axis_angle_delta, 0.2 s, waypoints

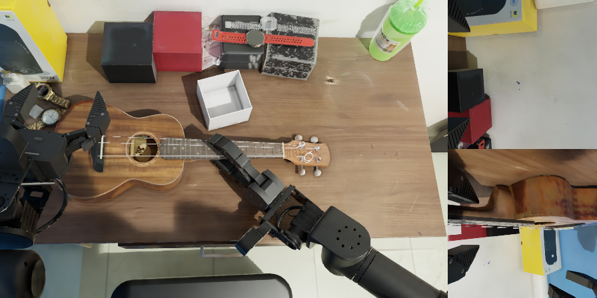R 422 -21 62, 71 70 -5, 10 -3 99, 60. L 483 235 223, 95 -14 -28, -14 -99 2, 108. Camera 158 10 867, 30 -6 -95, -3 -100 6

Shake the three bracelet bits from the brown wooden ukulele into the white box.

right position: 0.0 0.0 -0.1; rotation: -0.56 0.83 0.00 0.2; gripper: 2.0
